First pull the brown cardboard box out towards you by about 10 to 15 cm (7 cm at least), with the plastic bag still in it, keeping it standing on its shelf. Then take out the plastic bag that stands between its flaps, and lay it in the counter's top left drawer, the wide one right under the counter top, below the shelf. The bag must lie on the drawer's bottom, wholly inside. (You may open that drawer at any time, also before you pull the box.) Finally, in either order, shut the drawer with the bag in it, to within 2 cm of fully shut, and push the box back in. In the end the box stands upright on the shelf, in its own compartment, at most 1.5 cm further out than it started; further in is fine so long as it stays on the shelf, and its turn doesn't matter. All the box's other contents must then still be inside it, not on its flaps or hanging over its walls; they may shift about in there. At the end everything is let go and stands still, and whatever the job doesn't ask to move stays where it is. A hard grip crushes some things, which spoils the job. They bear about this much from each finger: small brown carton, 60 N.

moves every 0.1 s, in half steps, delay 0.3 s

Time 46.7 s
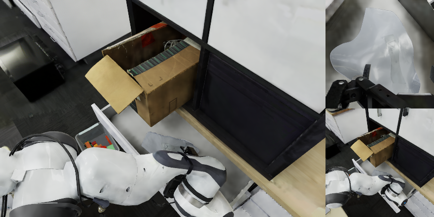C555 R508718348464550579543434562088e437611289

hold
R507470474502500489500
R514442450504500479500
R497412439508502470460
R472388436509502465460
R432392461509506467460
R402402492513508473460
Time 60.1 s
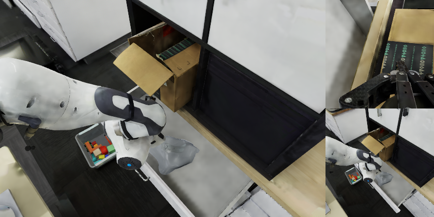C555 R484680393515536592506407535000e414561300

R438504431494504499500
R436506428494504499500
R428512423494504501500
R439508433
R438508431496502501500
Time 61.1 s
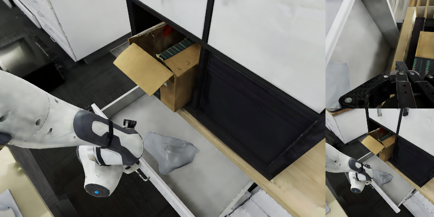C555 R464690371516545588509411544000e409554295

R433510426494504499500
R444506436
R445514436496504499500
R445522436496504499500
R441532433494504499500
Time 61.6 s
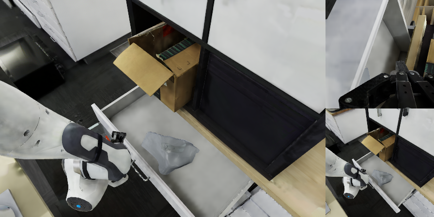C555 R453695359516550585511413548000e407551292

R452524447496504499500
R470544465
R486564483
R494588491500502498500
R501580494e561564520
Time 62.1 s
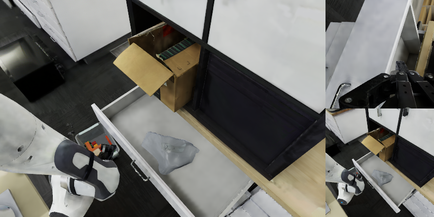C555 R445700350517553583512415551000e407552291

R513588503e564574523
R521592510
R525578519
R525562521
R525544523
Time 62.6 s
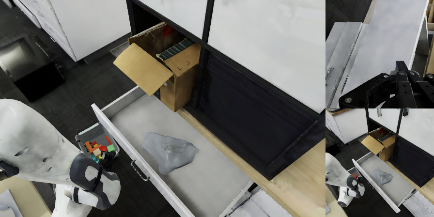C555 R444711348518552583512415551000e415559292

R527530523
R527520523
R525518523
R531518528
R536518533
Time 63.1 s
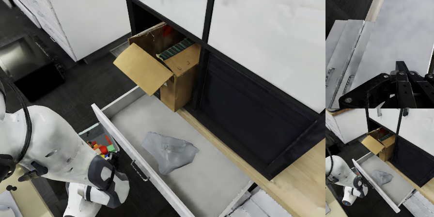C555 R448719352518552583511415551000e421568295

R551518546495502505500
R561520557495502505500
R559516555497502505500
R571512567
R579514571
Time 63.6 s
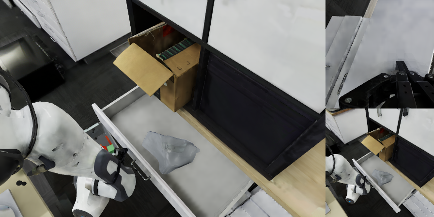C555 R454720357518552583510415551000e422570298

R584514576
R571514565
R573514564
R573514566
R578516569
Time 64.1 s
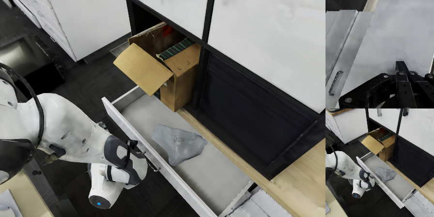C555 R466720367519552583510415551000e423574302

R566516560
R571516563
R573518564
R580518569
R568518559
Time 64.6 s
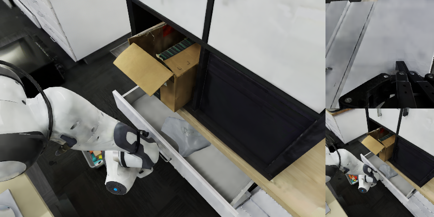C555 R476720376519552583510414551000e424578306

R573518562
R575518566
R580520571
R565520556
R568520559
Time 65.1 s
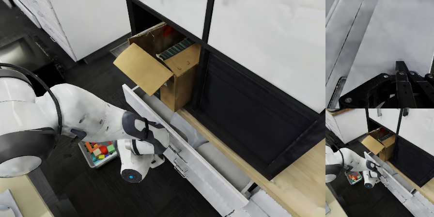C555 R489720387519551584511414550000e425585310

R572520560
R561520548
R551518538
R541518528
R530518518
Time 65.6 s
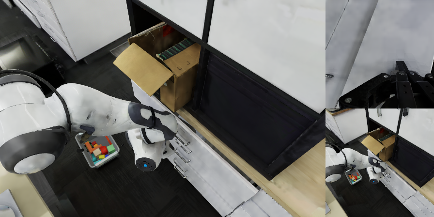C555 R498720396518551584511414550000e426592314

R525516511494502501500
R498506488494502501500
R472494465494502501500
R454486448495502503500
R451480445494502501500
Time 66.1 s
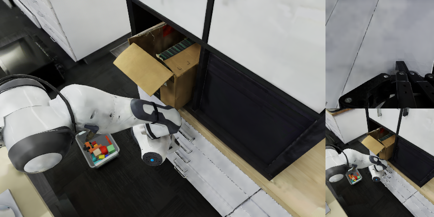C555 R502721401518551584511414550000e426596315

R449468443496502501540
R450462447498502500540
R449462452500502500540
R452464457500500500540
R458468464500500500540
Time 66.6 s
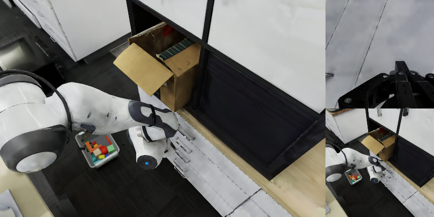C555 R497720395519553583512415552010e425591314

R463472469502500500540
R468474474502500502540
R470476476502500502540
R472476475502500500535
R473476477502500500526
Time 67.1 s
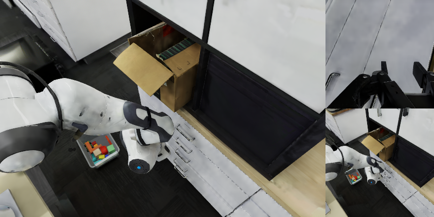C555 R492717390518554582512416552049e424585312

R477478480502502500517
R480480484502502500509
R485484487
R487486488
R490486490
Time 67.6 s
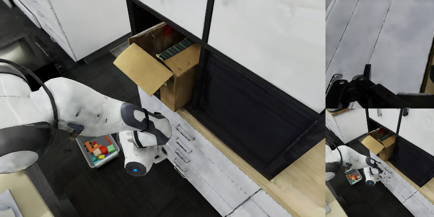C555 R489716388518554582512416552088e423582310

R490486490
R492486491
R494490493
R497494497
hold
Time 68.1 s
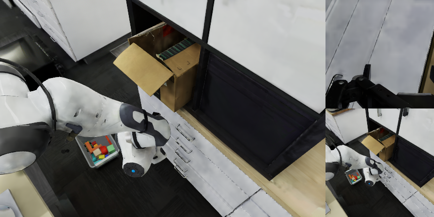C555 R488715387519553583512415552088e423580310

hold
R500504502
R500504502
R502504502
R502504502
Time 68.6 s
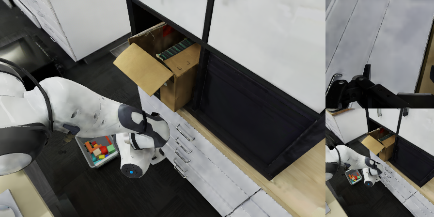C555 R487713386519553583512415551088e423579309

R502504502
R502504502
R502504502
R502504502
R502504502
R502504502
R502504502
R502504502
R502504502
R502504502
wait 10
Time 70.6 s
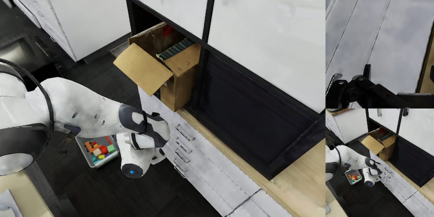C555 R488714386519553583512415551088e423579309

hold
hold
hold
hold
hold
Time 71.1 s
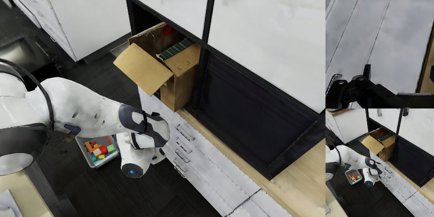C555 R488714387519553583512415551088e423579309

done
